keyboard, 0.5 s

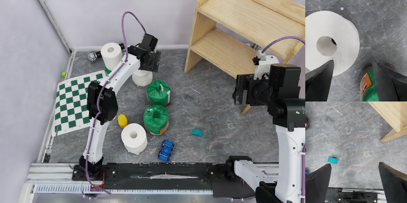R 311 618 374, -4 66 75, 100 0 6, 77. L -47 821 658, 11 81 57, 98 2 -21, 62. Camera 951, -3 87 49, 100 3 0

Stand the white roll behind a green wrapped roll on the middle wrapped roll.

L> d3 f24 w6 x1
